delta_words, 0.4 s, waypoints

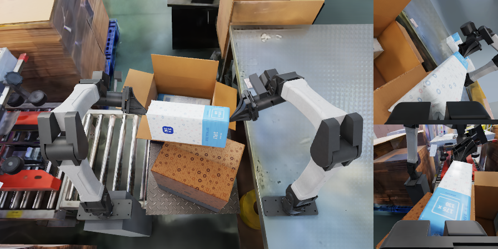R 171 712 408, -93 30 -23, -18 17 97, 0. L -157 729 446, 96 26 7, 26 -82 -50, 0. Camera 1212, 0 88 48, 100 0 0

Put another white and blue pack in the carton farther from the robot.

R left 70 up 9 near 12 tipaway 6 ccw 10 tipleft 11 L left 32 up 23 near 28 tipnear 8 ccw 7 tipright 6
